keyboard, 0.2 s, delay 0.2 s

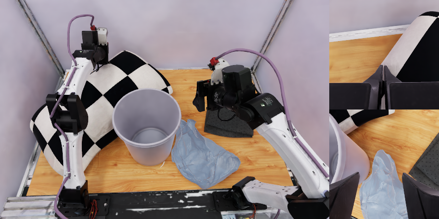R 140 565 439, -39 55 73, 91 13 39, 63. L -290 677 779, 3 55 83, 100 5 -7, 0. Camera 868, 0 82 57, 100 -1 0

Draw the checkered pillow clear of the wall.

R> d6 e1 L> d5 s1 e1
